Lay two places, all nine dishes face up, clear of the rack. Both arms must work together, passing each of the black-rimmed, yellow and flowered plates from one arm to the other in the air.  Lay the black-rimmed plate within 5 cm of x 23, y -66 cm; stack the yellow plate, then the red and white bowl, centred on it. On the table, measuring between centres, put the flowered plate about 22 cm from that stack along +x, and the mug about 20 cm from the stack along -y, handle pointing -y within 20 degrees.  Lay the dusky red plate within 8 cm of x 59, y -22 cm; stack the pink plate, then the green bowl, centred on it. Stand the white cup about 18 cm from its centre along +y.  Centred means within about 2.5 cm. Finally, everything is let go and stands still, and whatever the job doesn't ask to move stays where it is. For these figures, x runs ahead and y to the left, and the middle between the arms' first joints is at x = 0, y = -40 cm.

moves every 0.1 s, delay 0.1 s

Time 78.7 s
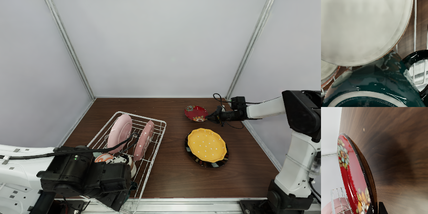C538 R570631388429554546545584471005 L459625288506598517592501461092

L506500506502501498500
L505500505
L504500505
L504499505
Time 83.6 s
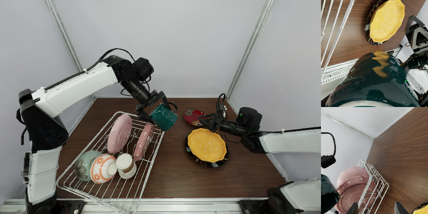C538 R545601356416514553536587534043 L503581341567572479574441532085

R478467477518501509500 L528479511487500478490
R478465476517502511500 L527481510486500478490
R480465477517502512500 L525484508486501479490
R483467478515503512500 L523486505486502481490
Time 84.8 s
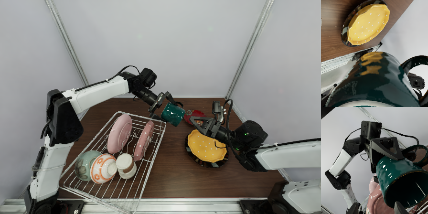C538 R528581339413478545514576564043 L514588353582552474557438554085

R499501496500503503500 L509480493493506487490
R499500496500503503500 L508480493493506487490
R501502498500503502500 L508478492494505487490
R502505500498504501500 L506477491495506488490
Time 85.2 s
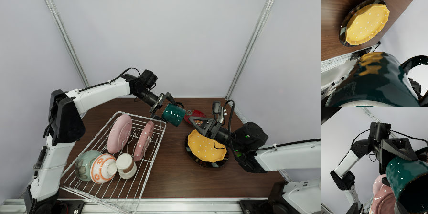C538 R526579337414474544511574566043 L515590354583549472555439556085

R503506502498504501500 L506475490496506489490
R503508502497503500500 L505472490497506488490
R503508501497503500500 L505471490497506488490
R503508501497503500500 L505471490497506488490
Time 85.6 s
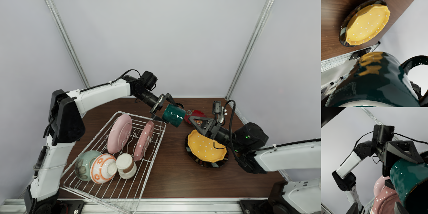C538 R527579337415473545511574566043 L516591355583548472554439557085

R502507501498503500500 L504473490497506489490
R501504501 L503476490497506491490
R501501502 L502479491498505493490
L501482493499504494490
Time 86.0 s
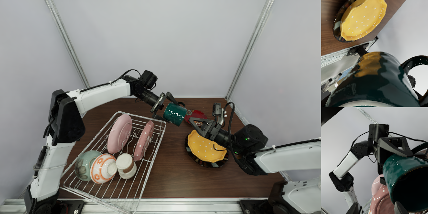C538 R527581337416474547513576564043 L517588354585543469553437557085

L500487495500503496490
L500493497
L499495498
L499497499
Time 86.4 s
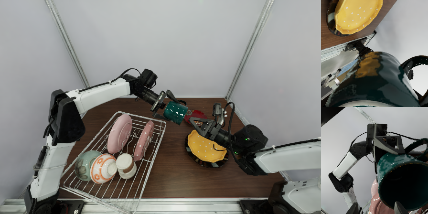C538 R527580337416474548513575564043 L517584352586538466551435556085

hold
hold
hold
R499499504501497499500
R498497508501494498500
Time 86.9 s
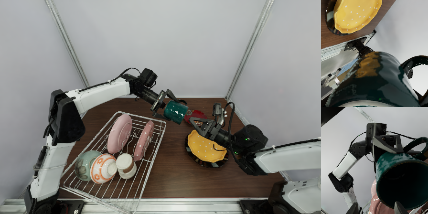C538 R527580337416474548513576564043 L517584352586538466551436557085

R489495511501494499500
R483490514502495500500
R479490510501496500500
R481491509
